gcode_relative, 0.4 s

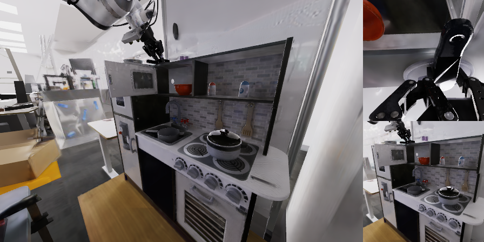R 772 131 464, 64 2 -77, 3 100 5, 40. Camera 281 -414 324, 75 60 -29, 62 -78 -1

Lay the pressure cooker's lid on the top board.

G91 G1 X-0.4 Y-0.1 Z0.4 A0.0 B-0.1 C0.0 S0.6
